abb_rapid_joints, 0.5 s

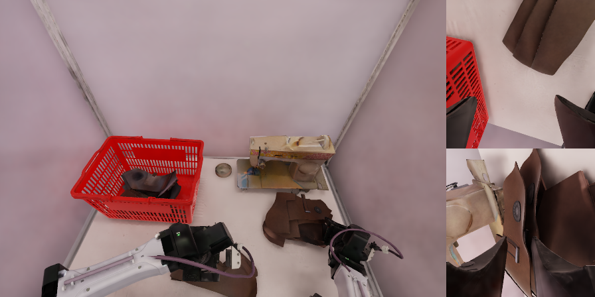R joints -34 58 20 5 -6 85, 285 -438 99, 75 -38 -55, -50 23 -84, 25. L joints -68 89 86 -71 -15 29, 163 53 188, 31 -16 -94, -95 4 -32, 83. Camera -68 -22 878, 71 -2 -71, -3 -100 0
T_ROB_R: MoveAbsJ [-34.5,57.7,20.3,4.7,-6.1,84.7], vmax, fine, tool0;
T_ROB_R: g_MoveTo 25.0;
T_ROB_L: MoveAbsJ [-68.3,89.0,85.8,-70.7,-14.5,28.5], vmax, fine, tool0;
T_ROB_L: g_MoveTo 83.3;

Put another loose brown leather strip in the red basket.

T_ROB_R: MoveAbsJ [-34.5,57.7,20.3,4.6,-6.1,84.7], vmax, fine, tool0;
T_ROB_R: g_MoveTo 25.5;
T_ROB_L: MoveAbsJ [-75.8,93.8,67.8,-50.7,-7.0,33.5], vmax, fine, tool0;
T_ROB_L: g_MoveTo 84.4;
